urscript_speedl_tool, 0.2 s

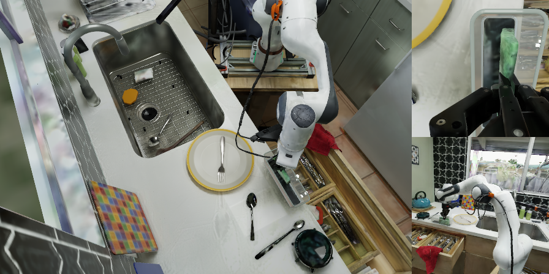R 292 1070 404, 4 100 -8, 91 -1 42, 6. Camera 1382, 0 89 45, 100 0 0

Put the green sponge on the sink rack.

speedl(in_tool([-0.003, 0.000, -0.048, 0.00, 0.00, 0.00]), a=5)
rq_move(255)
